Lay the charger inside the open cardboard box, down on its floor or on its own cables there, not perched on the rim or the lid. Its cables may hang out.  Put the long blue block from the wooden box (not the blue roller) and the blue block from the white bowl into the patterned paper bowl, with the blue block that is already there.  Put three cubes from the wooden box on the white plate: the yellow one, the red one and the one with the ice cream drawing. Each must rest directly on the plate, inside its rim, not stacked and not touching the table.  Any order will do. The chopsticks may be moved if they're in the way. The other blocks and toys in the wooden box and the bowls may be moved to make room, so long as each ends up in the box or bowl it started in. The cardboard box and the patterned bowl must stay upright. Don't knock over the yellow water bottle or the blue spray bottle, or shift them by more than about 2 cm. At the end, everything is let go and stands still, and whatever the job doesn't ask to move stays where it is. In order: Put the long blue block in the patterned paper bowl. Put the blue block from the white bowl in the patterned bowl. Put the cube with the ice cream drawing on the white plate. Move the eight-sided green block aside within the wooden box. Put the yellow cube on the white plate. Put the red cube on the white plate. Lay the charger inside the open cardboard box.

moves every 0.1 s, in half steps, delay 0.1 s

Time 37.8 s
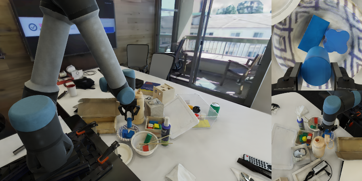C526 R488634416500600491400500499028

R498504508
hold
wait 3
R496512506502496500490
R492522510504494500490
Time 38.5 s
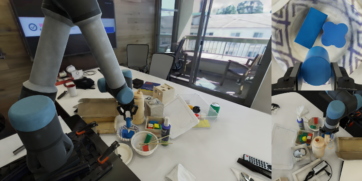C526 R487636418502599490400502499028

R492524510504494500490
R494524504
R496528500
R496534500
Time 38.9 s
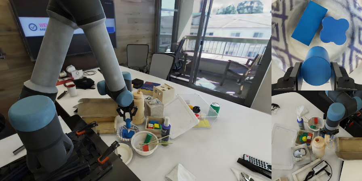C526 R486640419503600492400502496028

R498524500
R498522500
R500524500
R500534500
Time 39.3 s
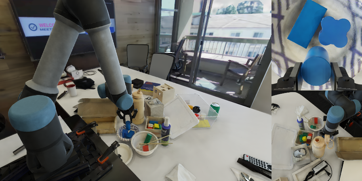C526 R486645419502600492400502496028

R500528500
R500520500
R500512500
R500508500
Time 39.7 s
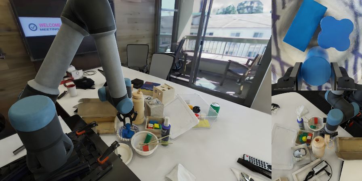C526 R486649419502600492400502496028

R500504500
R500502500500500500514
R500500500500500500513
R500500500500500500513
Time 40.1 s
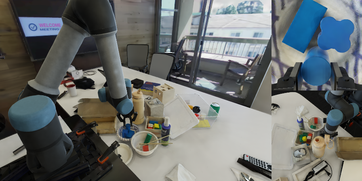C526 R485650419502600492400502496037

hold
hold
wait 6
R500486502
R500472502
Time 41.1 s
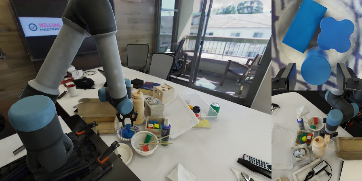C526 R485649419502600492400502496041

R500434502
R498406502
R518384501502484502493
R536382500504468502493
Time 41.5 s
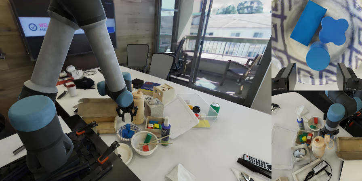C526 R486635420502600492400502494040

R564388499506456502493
R574394500506456502500
R584410498506456502500
R584418498506456502500
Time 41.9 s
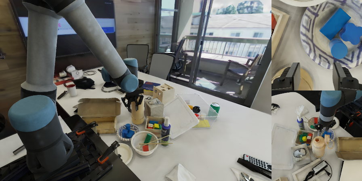C526 R497618420502600496405501470034

R554452499502430502500
R524478499500402502500
R500498498498382502500
R500500498498382502500
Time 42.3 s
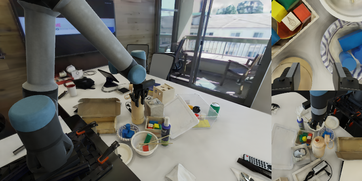C526 R505610420502600498436500423034

R500500498496382502500
R500500498496382502500
R500500498496382504500
R500500498498382504500
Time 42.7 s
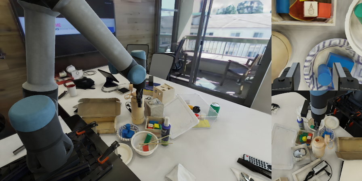C526 R505609420502600498505498400034

R500500498498380504500
R500502498498382502500
R500500498496382502500
R500500498496384502500
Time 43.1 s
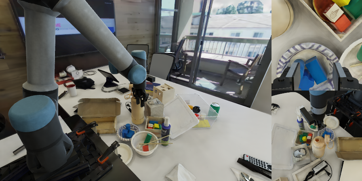C526 R506609419502600498572497431034

R498502500498424502500
R498502500500468502500
hold
hold
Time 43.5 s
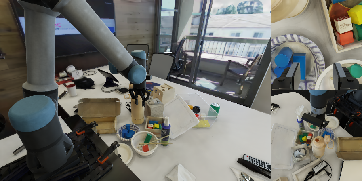C526 R506609420502600498591497458034

hold
R504510500502498502500
R520534503506490506500
R540568504511480513500
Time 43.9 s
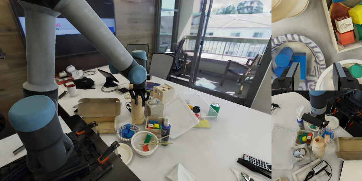C526 R506611420501600499591499460034

R558598505519472519500
R566616501525468519500
R566624499529468517500
R558618495529472513500
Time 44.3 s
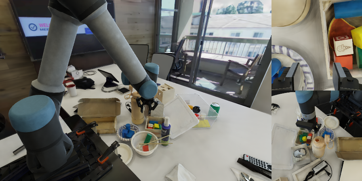C526 R516628420490599510596512476034

R546598492526476509500
R530564492518484505500
R514530495508492502500
R504508498
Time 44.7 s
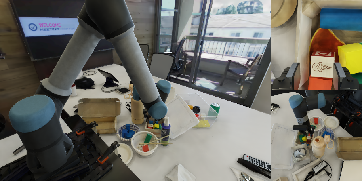C526 R523643419482596522598520491034

hold
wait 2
R502506500498502500500
R504510500498504502500
R504512500
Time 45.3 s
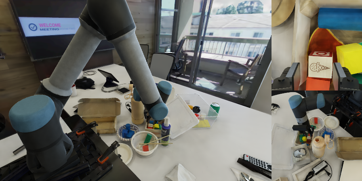C526 R524645419482596522597521490034

R502510500
R500510500
R500510500
R500508500
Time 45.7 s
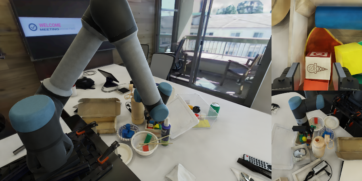C526 R524646419481596522597521490034

R500508500
R500506500
R500508500
R502504500
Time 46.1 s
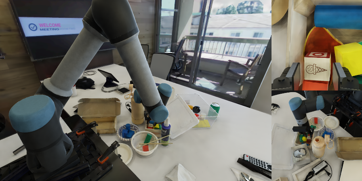C526 R524648419481596522597521490034

R502504500
R500504500
R500504500
R500506500
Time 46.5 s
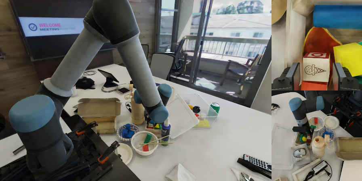C526 R524648419481596522597521490034

R500506500
R498506500
R500504500
R500504500
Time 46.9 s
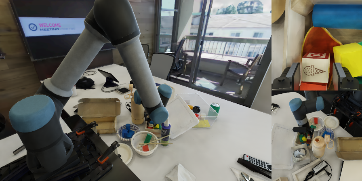C526 R524649419481596522597521490034

R500504500
R498506500
R498506500
R500506500
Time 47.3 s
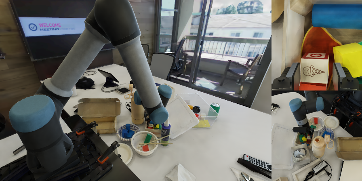C526 R524650419481596522597521490034

R500502500
R500502502
hold
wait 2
R498500500498500500483
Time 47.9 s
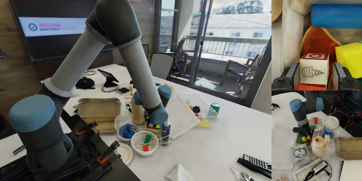C526 R524650419481596522597521490034

R498500500498500500483
R500500500500500500485
R500500500500500500490
R500500500500500500490
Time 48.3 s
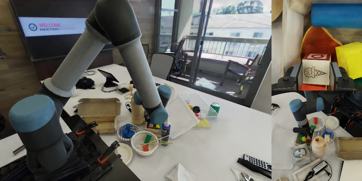C526 R524650419481596522597521490027

R498500500500500500490
hold
hold
hold
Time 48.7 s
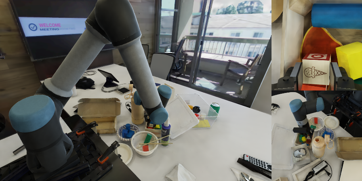C526 R524650420481596522597521490027

hold
R500486498
R502472498
R502436498
R502412498
R491388484486508497490
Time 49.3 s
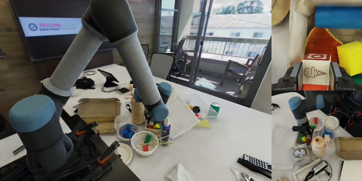C526 R524644419481596522597521490027

R478384467472518493490
R479422471476516495490
R491466488490506498490
hold
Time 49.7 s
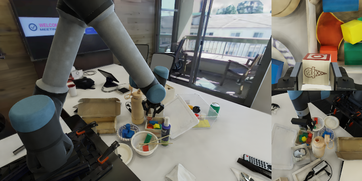C526 R521627415485598511596517480027

hold
hold
R495504488
R480516453498502498490
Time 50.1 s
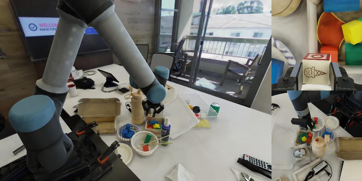C526 R521627415485598511597517480027

R455530406496504496490
R429538366494506496490
R401538347494506496490
R381534348492506498490
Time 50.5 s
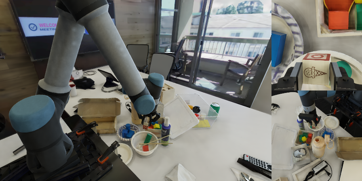C526 R509633394487599509596515477027

R369526363492506498490
R371514389492506498490
R392504419494504498490
R428500452
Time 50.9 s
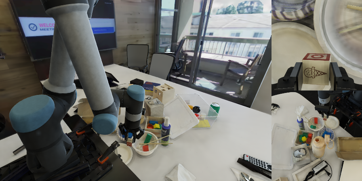C526 R488637375488599505596513473027

R469500478
R494500496
R502498498
hold
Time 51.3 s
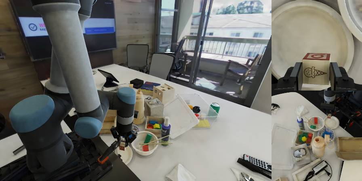C526 R482637370488599504595513473027

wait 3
R500512500
R500524502
R500534502502502498490
R500534504
R500534502
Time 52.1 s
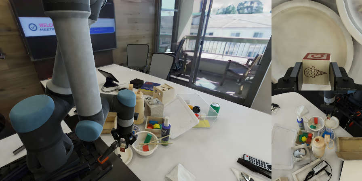C526 R482642371489599505595512472027

R498532504
R500532502
R500532502
R500534500
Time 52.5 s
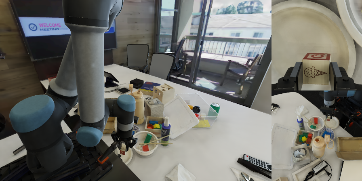C526 R482647371489599505595512472027

R500528502
R502520502
R502514500
R500508500
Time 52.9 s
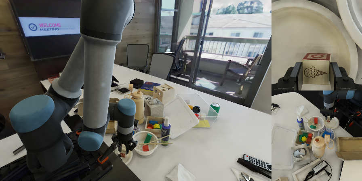C526 R482651371489599505595512472027

R500506500
R500502502500502500514
R500502502500502500513
R500500502500500500513
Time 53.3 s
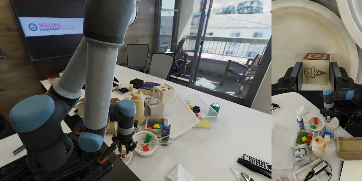C526 R482652371489599505595512471036

hold
hold
hold
hold
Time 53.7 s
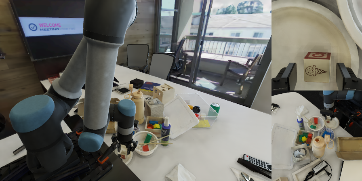C526 R482652371489599505595512472040

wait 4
R502486498
R502472498
R502442498
R500422500
R502408498
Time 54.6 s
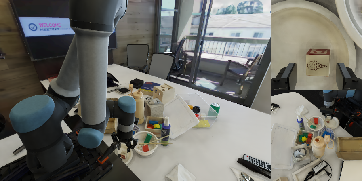C526 R482644371489599505595512472040

R500408498
R515398511504486492500
R531388524507472486500
R552386541507474486500
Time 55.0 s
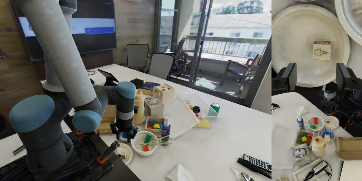C526 R484628372491599506597510476040

R560394547502488494500
R569404556
R573410558
R575414560
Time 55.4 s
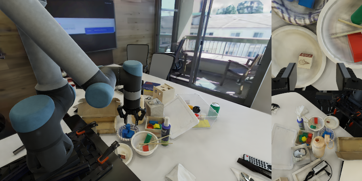C526 R496608382494600507599507485040

R577414562
R548446538
R521476517
hold
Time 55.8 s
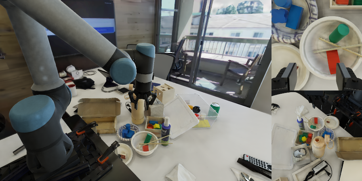C526 R506597390494600507599507485040

hold
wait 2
R508506504
R531524516
R562554533
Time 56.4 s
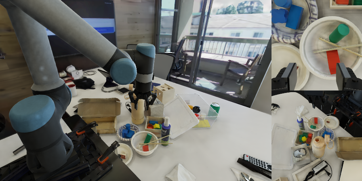C526 R508598391494600507599507485040

R588586550
R599616565
R596640573
R582652574
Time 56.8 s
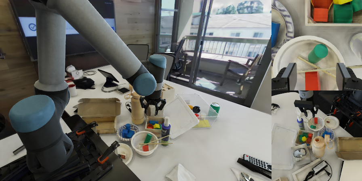C526 R522614399494600507599507485040

R561652567
R541630556
R522590535
R509540516
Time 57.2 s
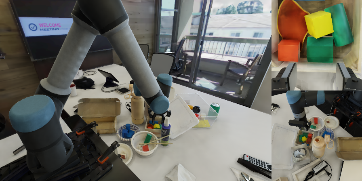C526 R533640411494600507599507485040

R502510504
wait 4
R500510500
R500516500502500498500
R498522500
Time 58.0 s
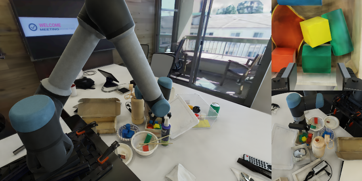C526 R533643412495600507599506485040

R498520500502502498500
R498520498
R498516498
R496516498
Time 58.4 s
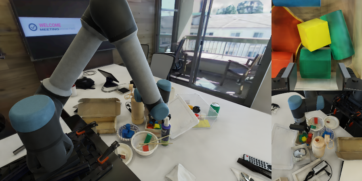C526 R533646412496600509599506484040

R498514498
R498514498
R498512498
R498510500
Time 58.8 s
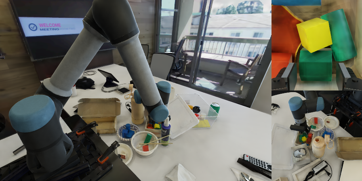C526 R533648412496600508599506484040

R498510500
R498510500
R500508498
R500506498
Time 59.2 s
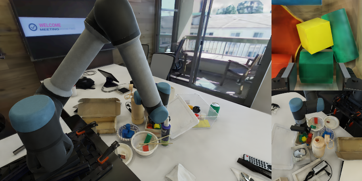C526 R533649412496600508599506484040

R500504500
R500506500
R500506500
R500506498
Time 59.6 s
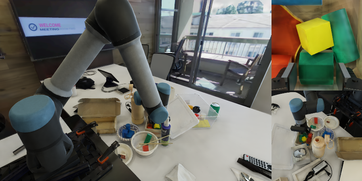C526 R533650412496600508599506484040

R500506500
R500506500
R500506500
R500506498
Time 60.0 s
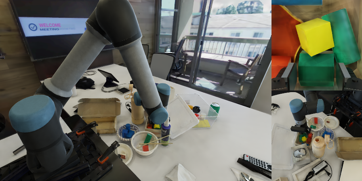C526 R533651412496600508599506484040

R500504498
R500506498
R500506500
R500506500
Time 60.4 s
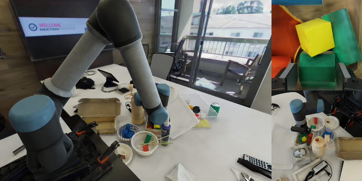C526 R533652412496600509599506484040

R500504498
hold
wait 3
R500502498500500500486
R500502498500500500486
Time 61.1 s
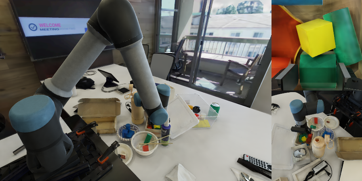C526 R533652413496600509599506484040

R500502498500500500486
R498500498500500502488
R498500498500500502488
R496498498500500502488
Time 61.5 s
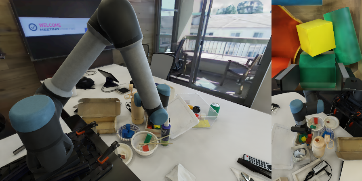C526 R533652413495600509599506484029

hold
hold
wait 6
R500486498
R502472498
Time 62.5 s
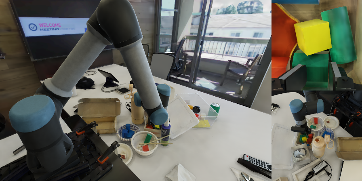C526 R533651412495599509599506484026

R502442502
R502424506
R483422529506502494500
R465434552515502489500
